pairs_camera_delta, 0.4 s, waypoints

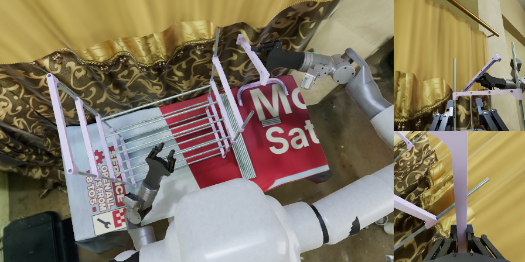R 156 -219 749, -98 -17 -7, 17 -74 -65, 13. L -89 56 779, 39 -80 -45, 84 51 -20, 31. Camera 1231, 0 -24 -97

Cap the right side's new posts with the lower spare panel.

R: position x=-40 y=+22 z=-111 rotation rx=+23.0 ry=+2.0 rz=-8.7 grip=-13 | L: position x=+0 y=+0 z=+0 grip=+1
